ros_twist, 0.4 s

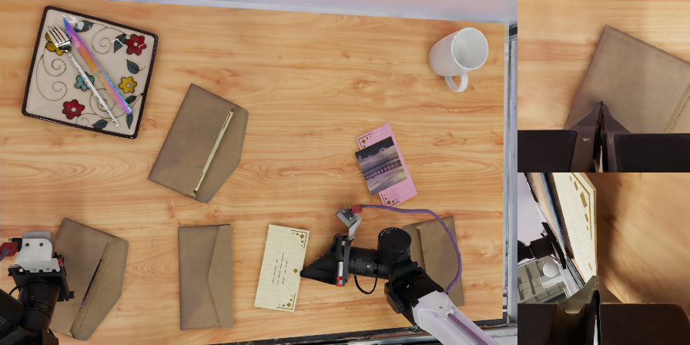R 220 -58 21, 6 87 -49, -3 -49 -87, 1. L 262 433 29, 60 -1 -80, 1 -100 2, 0. Camera 448 204 857, -2 -18 -98, 1 -98 18

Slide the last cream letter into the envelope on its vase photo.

right_twist: {linear: {x: 0.000, y: -0.001, z: -0.002}, angular: {x: 0.00, y: 0.01, z: 0.01}}
right_gripper: {position: 0.000}
left_twist: {linear: {x: 0.000, y: 0.000, z: 0.000}, angular: {x: 0.00, y: 0.00, z: 0.00}}
left_gripper: {position: 0.000}
